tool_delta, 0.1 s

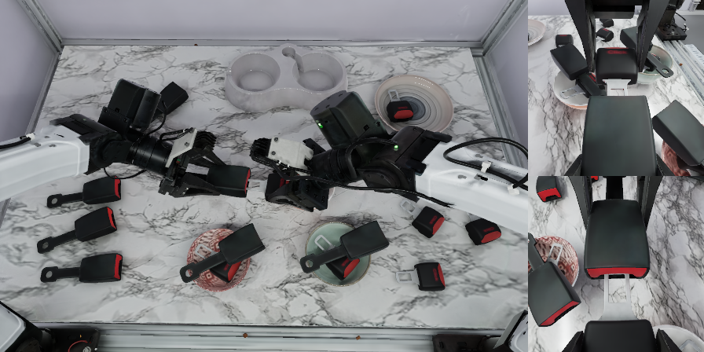R 17 571 263, -70 71 9, 18 5 98, 52. L -90 578 280, 88 44 -18, -16 -7 -98, 49. Camera 720, -1 90 44, 100 1 0

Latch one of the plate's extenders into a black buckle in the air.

R503501504500500501459 L500500500500500500456
